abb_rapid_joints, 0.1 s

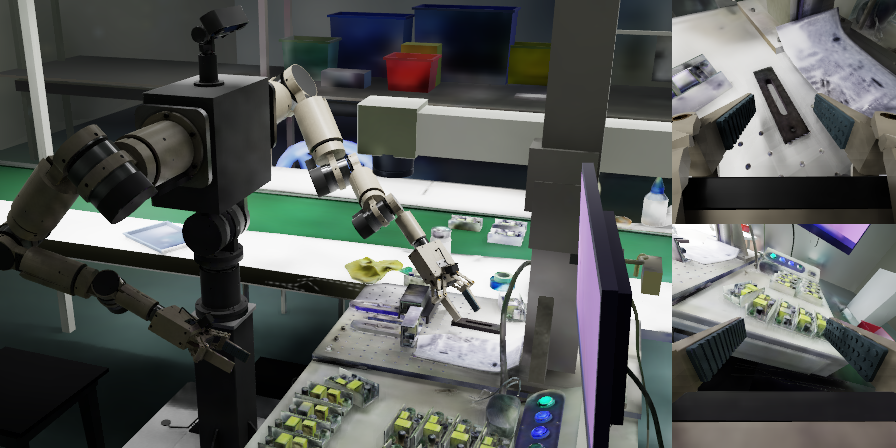R joints 47 -94 80 117 -56 -11 -151, 286 -453 77, 93 -1 -38, 10 -95 29, 76. L joints -127 -117 151 -37 16 39 -51, 632 -2 32, 67 -37 -64, -48 -88 0, 60. Camera 898 -1615 833, -32 88 -34, 94 34 0
T_ROB_R: MoveAbsJ [46.7,-94.3,79.8,117.4,-55.8,-10.6,-150.6], vmax, fine, tool0;
T_ROB_R: g_MoveTo 75.6;
T_ROB_L: MoveAbsJ [-126.9,-117.2,151.0,-36.9,16.5,38.5,-50.7], vmax, fine, tool0;
T_ROB_L: g_MoveTo 60.3;

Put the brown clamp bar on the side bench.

T_ROB_L: MoveAbsJ [-126.8,-117.5,151.0,-35.7,17.1,37.7,-51.3], vmax, fine, tool0;
T_ROB_L: g_MoveTo 59.8;
